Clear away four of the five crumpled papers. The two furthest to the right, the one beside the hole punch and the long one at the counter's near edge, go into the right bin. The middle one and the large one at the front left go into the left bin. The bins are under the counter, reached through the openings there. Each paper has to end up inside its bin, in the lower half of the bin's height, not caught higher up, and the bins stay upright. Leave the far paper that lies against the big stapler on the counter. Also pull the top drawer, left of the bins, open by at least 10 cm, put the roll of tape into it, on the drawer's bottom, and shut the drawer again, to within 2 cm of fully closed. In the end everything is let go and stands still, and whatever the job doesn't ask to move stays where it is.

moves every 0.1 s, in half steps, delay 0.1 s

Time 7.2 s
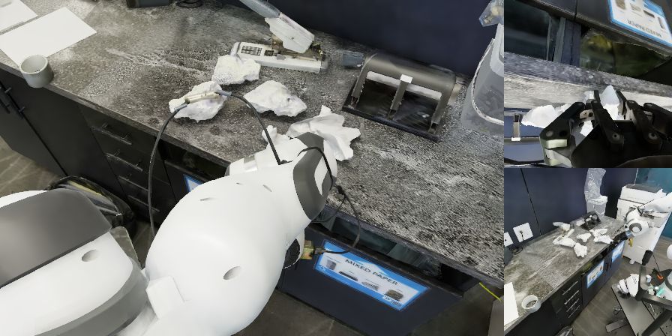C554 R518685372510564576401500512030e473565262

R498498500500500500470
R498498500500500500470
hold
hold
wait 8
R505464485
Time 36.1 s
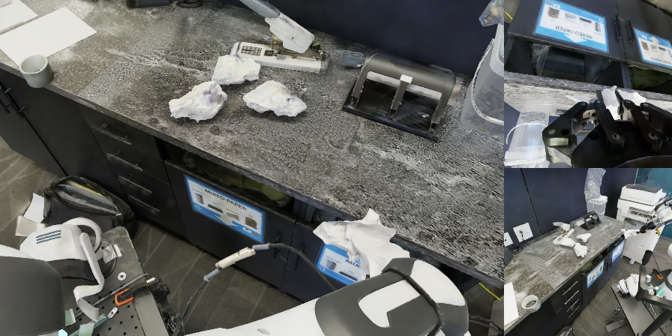C554 R559676308513568573402500518023e461557247

R486566470
R496580483
R503596488
R506578493
R511582494
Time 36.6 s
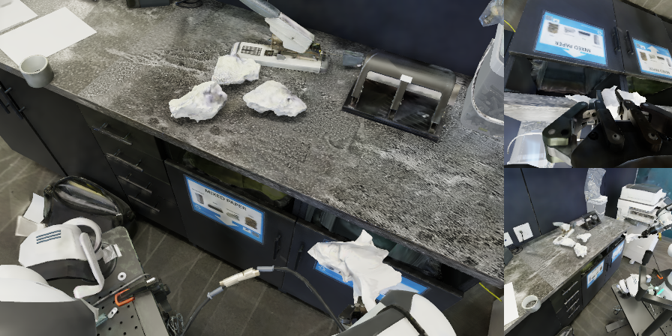C554 R557688303513568572402499518023e465562243

R515586495
R518596492
R516578493
R519580506498500498490
R525582516
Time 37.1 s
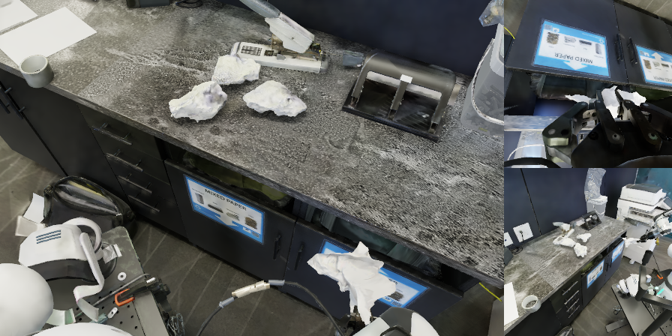C554 R558702302513567573402499519023e473572240

R523570517498500498490
R530556539501500496490
R537542557503500495490
R537528557503500495490
R540518568505502495490
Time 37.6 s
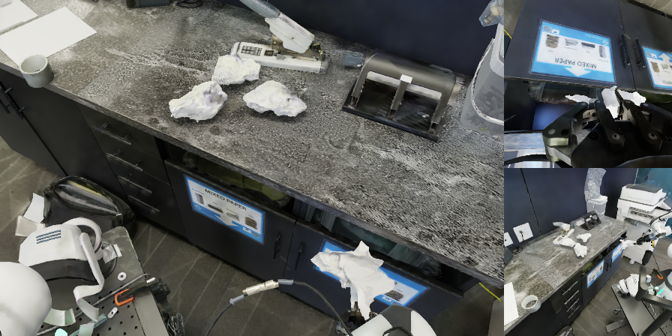C554 R562712308514566574402498520022e479582239

R543512577507504495490
R541508573507506495490
R545510577509508498490
R546510580509508498490
R543510573509508498490
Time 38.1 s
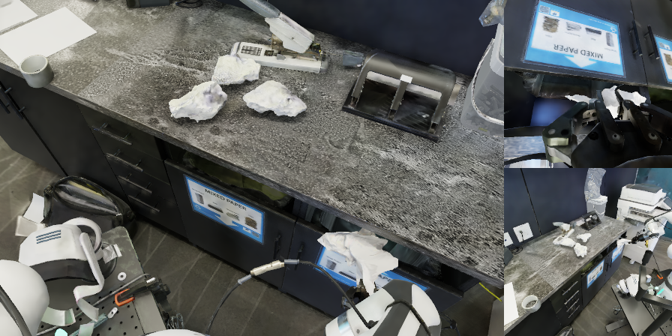C554 R568714322516562577402500520022e484590243

R545510577509510498490
R546512582509510498490
R542510571508510500490
R543516573508510500490
R547522576508510500490
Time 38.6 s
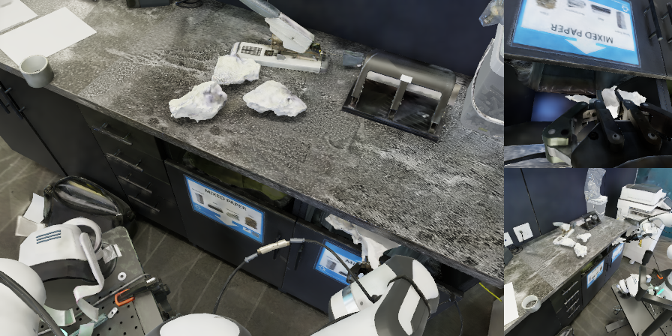C554 R574715337518557580402500522022e488599249

R542520562506510499490
R542528562508510500490
R540532560508510500490
R539534556508510500490
R533526538504508499490
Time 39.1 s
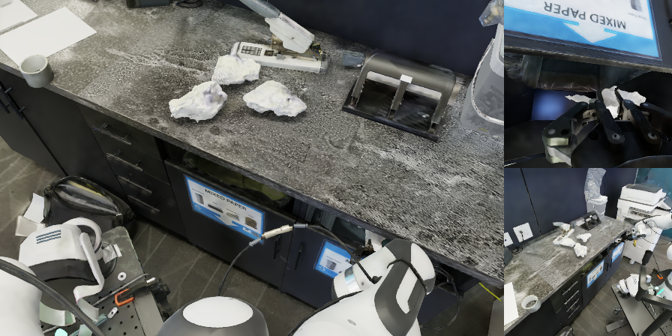C554 R580719349520554582403500524022e491608255

R530524533504508499490
R529518529502508498490
R527516526502508498490
R523514526502506498490
R520512523502506500490
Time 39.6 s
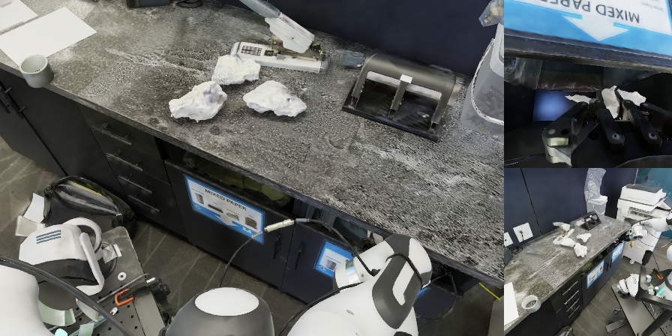C554 R583723355522551583403500526022e493615260

R517512518
R517510518
R515510518502506500490
R513510515
R510508510502504500540
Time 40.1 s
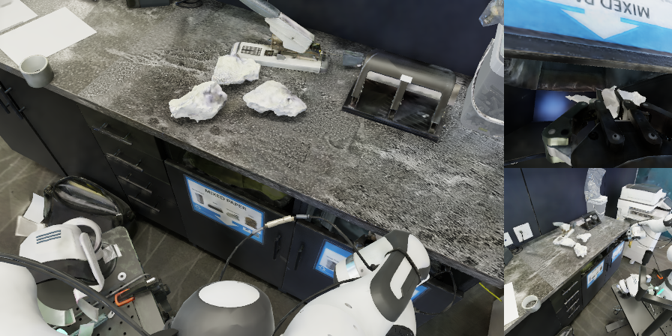C554 R585725359523550583404500527022e493619263

R509506506500504500540
R508502502500504500540
R506500501500504500534
R506498501500502500524
R504500501500502500515
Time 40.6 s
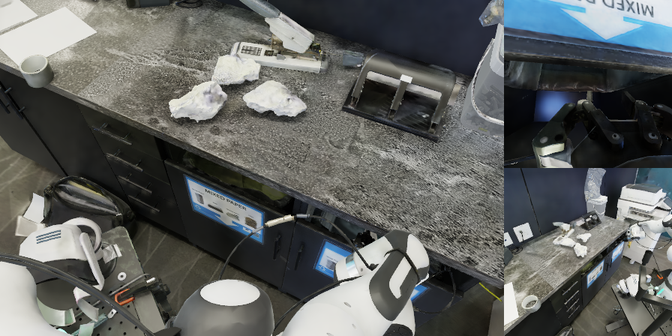C554 R586726360524550583404500528056e493621264

R504500501500502500505
hold
hold
hold
hold
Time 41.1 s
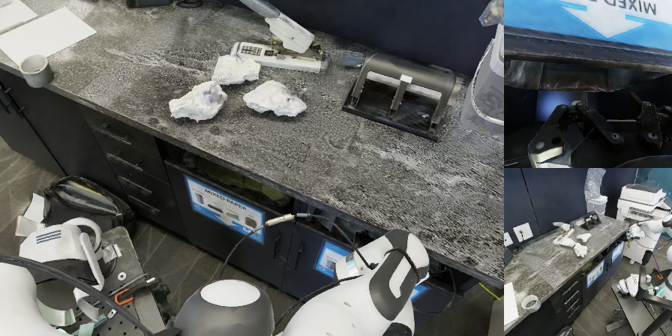C554 R586726360525550583404500529066e493621264

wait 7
R486492472496500501500
R475482447493500503500
R461474424491500504500
R460472432491496502500
R451462426489494502500
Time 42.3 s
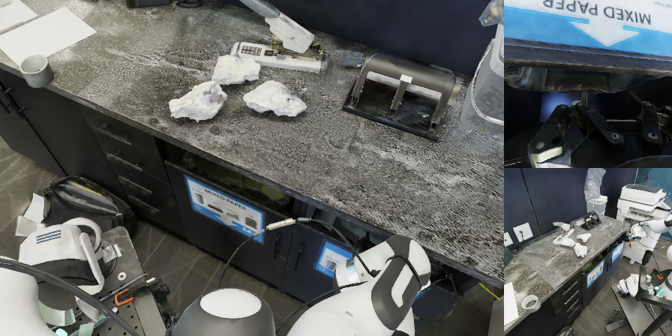C554 R586726354526551582405499531066e493619260

R443458424487492503500
R436456418483492502500
R443464434485492503500
R434446420479490504500
R426430408472488506500
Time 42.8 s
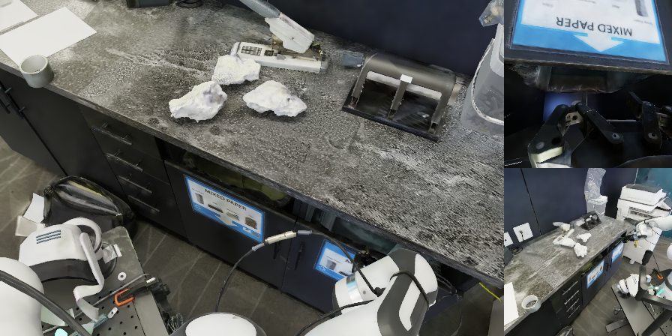C554 R582720342525554580405499530066e490607252

R414414414466492513500
R404402424465498519500
R392402460467512528506
R384408487470522532505
R382418507472532535509
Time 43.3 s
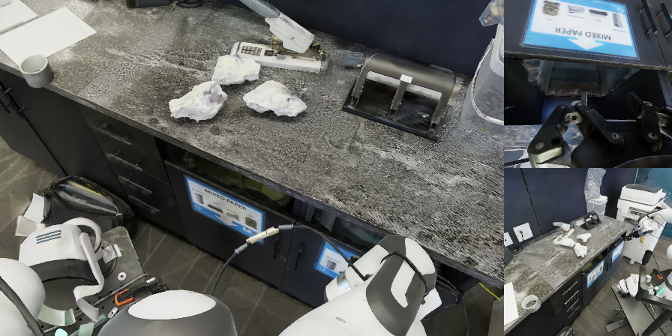C554 R572706334521566572405495531070e484586252

R384424518474538535500
R387424518476540536508
R392420515476542536500
R397418512478544534507
R401414513479546532500
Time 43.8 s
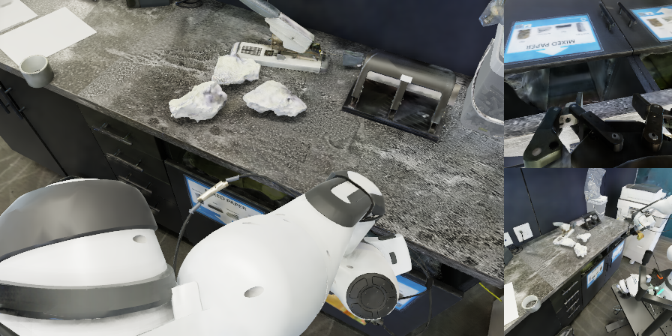C554 R555694343518578560417479551080e473565266

R408420517480542526506
R415426522483536523500
R429440515486528515500
R436448523489524512500
R441456528490522510500
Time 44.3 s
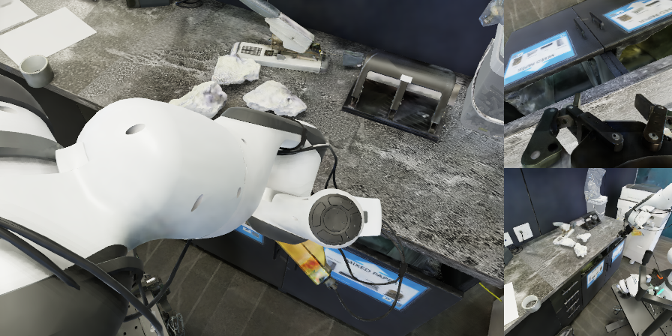C554 R541683352516585549434473570086e458552279

R446460531490520510500
R447462544492518507500
R450462551493518505500
R451464557493518503500
R464472533496514501500
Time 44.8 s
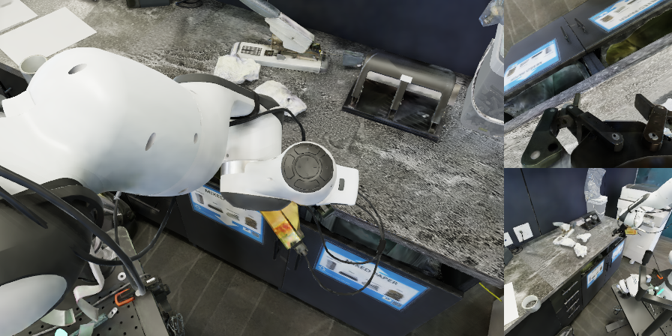C554 R532677364516588544443472577086e451549285

R466472535496512499500
R467472538496512499500
R462470551496512501500
R469474540498510500500
R469470548498510500500
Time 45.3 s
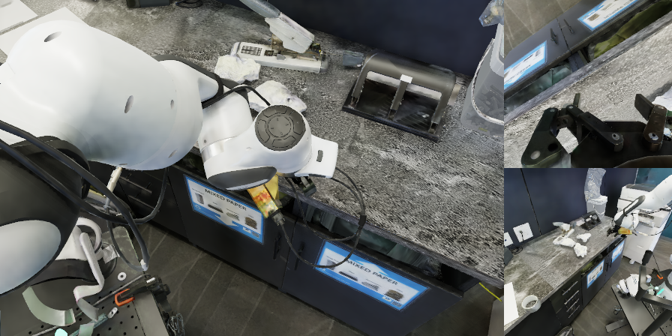C554 R524675376518589541448473581086e447548290

R472470551498512500500
R470468561498514500500
R477470548498512500500
R476470552498510500500
R477470556498512502500
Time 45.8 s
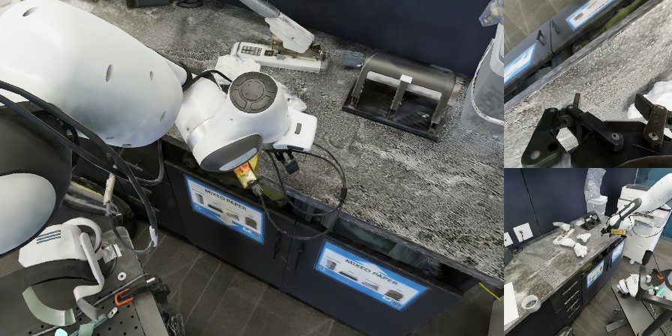C554 R517672388520590539452474584086e443548296

R473470566498512502500
R479478551497510503500
R476482554497510503500
R477484556495512505500
R475484566495512505500
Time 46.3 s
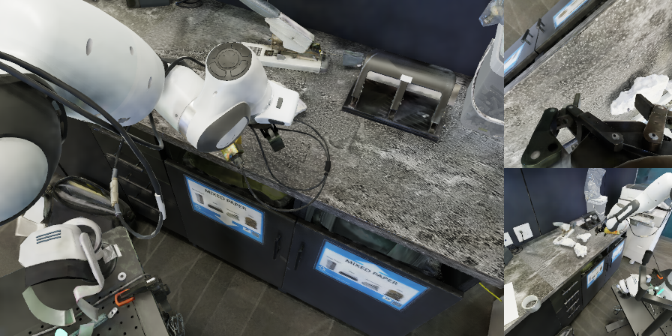C554 R511667401523589539456474586086e439549300

R480488553495510505500
R481488557495510505500
R481486559493512505500
R480484565493512505500
R484486556493510503500
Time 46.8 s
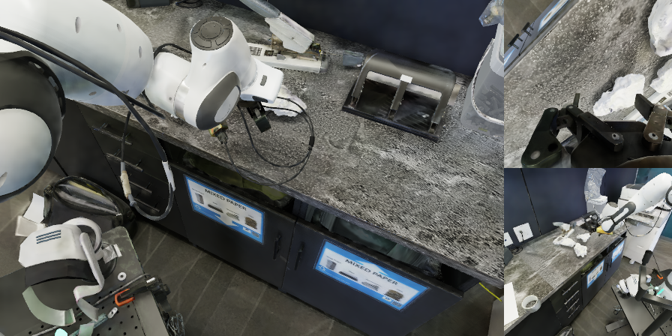C554 R505664413524590537461474588086e437550305

R487488550493510503500
R493490541493510503500
R497492534493508503500
R498492530493508503500
R499492522493506503500
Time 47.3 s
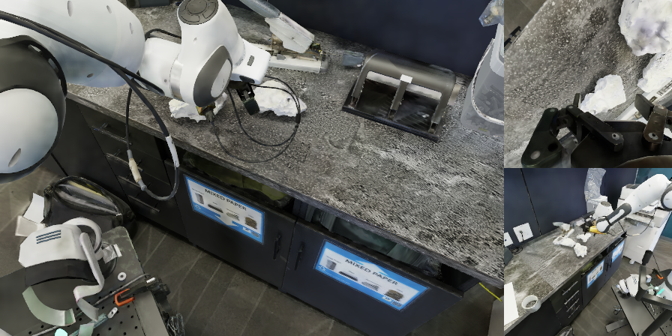C554 R500662424524590536465474590086e435553310

R502494519494506501500
R503494513494506501500
R502494511494506501500
R502494511493506503500
R500492510493504503500
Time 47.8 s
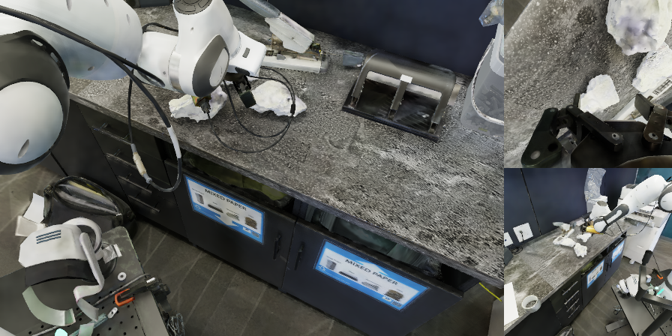C554 R499662428525590535467474591086e434554313

R503494505495504503500
R506496501496504501500
R507498495496504501500
R508498493494504501500
R506496493494502501500
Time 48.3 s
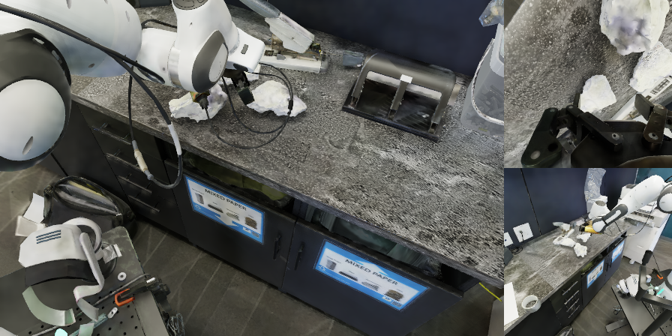C554 R498661430525590535467474591086e434555314

R506496493494502501500
R505496495
R503496497
hold
hold
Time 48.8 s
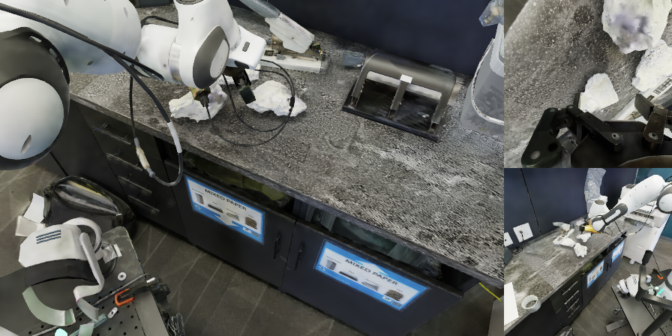C554 R499661429525591532468476592086e434555314

hold
hold
hold
R510528508
R519554516
R527570524
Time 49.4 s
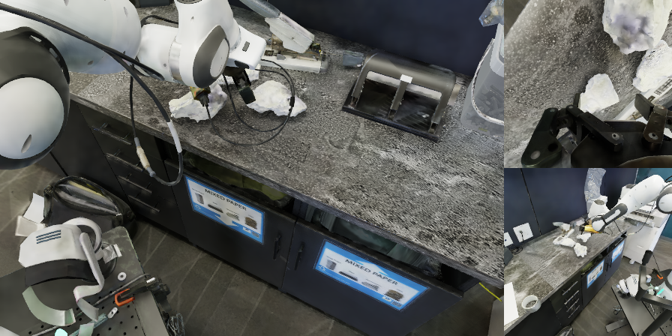C554 R499662429525592531468477592086e434555315

R525558526
R526552530506500501500
R522542531508500500500
R520536531508500500500
R516532528508500500500
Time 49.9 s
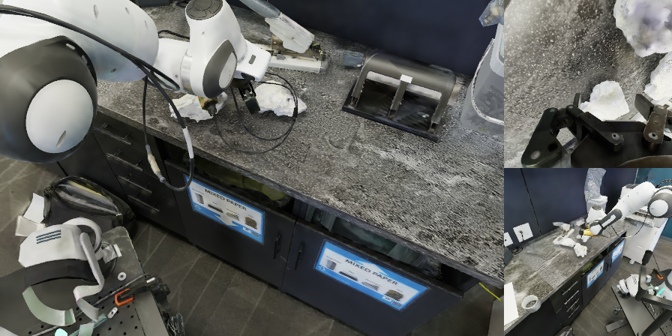C554 R502673431525592529469480593086e437561321

R513528525508500502500
R511522523508500502500
R512518521510500502500
R510516521510500502500
R510516521510500502500
